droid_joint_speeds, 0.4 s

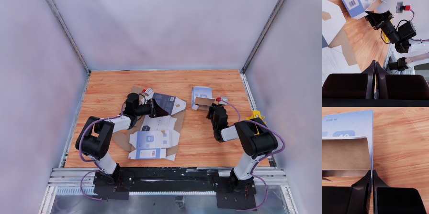R joints 17 104 31 56 16 13, 424 -221 48, 96 0 -29, -4 -99 -13, 2. L joints -17 95 42 36 51 -47, 323 50 146, 34 -92 -19, -39 -32 86, 0. Camera -146 34 953, 53 5 -85, 6 -100 -2

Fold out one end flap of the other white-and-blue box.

[-0.24, -0.08, -0.09, 0.06, -0.59, -0.20, 1.00, 0.01, 0.16, 0.18, -0.08, 0.10, -0.02, 1.00]
